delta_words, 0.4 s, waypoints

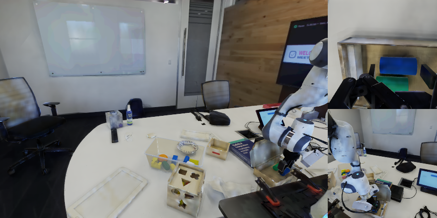R 719 648 742, 11 98 14, -88 16 -44, 78. Camera 679, 1 36 93, 100 -2 0

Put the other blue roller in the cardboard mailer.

R left 34 up 166 away 3 cw 4 tipright 1 close 1
